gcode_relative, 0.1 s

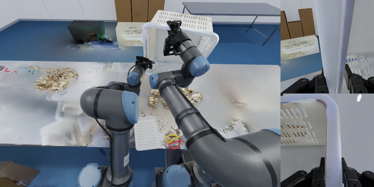R 616 -167 674, 92 33 19, -21 5 98, 25. L 766 -71 354, 93 -31 -18, -33 -94 -6, 29. Camera -67 -30 923, 65 1 -76, 2 -100 1

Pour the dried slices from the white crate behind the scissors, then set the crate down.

T1 G91 G1 X3.1 Y5.1 Z0.7 A0.2 B0.6 C-0.3 S0.0
T2 G91 G1 X0.0 Y5.0 Z-0.6 A0.3 B0.7 C-0.1 S0.4
